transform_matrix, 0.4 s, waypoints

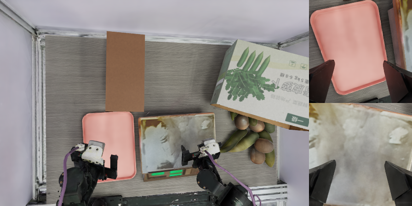R 279 -75 141, 71 12 -69, 22 -97 6, 88. L 269 274 175, 58 -27 -77, -19 -96 20, 88. Camera 455 204 852, -1 -17 -99, 0 -99 17
right matrix: 0.665 0.217 0.714 0.279 0.192 -0.974 0.117 -0.075 0.721 0.060 -0.690 0.141; gripper: 0.088
left matrix: 0.795 -0.192 0.576 0.269 -0.035 -0.962 -0.272 0.274 0.606 0.196 -0.771 0.175; gripper: 0.088

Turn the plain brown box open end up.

right matrix: 0.532 0.360 0.767 0.336 0.221 -0.933 0.285 -0.048 0.818 0.018 -0.575 0.168
left matrix: 0.749 -0.069 0.659 0.308 0.166 -0.943 -0.287 0.285 0.642 0.324 -0.695 0.169
